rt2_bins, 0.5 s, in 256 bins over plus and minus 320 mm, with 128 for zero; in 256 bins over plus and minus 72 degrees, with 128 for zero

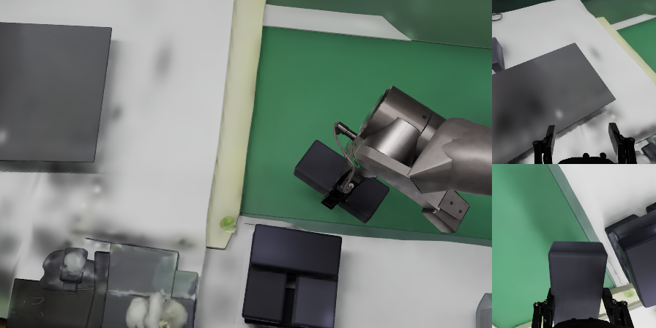R 430 -92 140, 6 11 -99, -87 49 0, 60. L 363 439 269, 74 -32 -59, -39 -92 2, 70. Camera 166 25 995, 31 3 -95, 11 -99 0

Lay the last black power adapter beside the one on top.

0 76 145 136 128 129 160 185 128 128 128 128 128 128 0
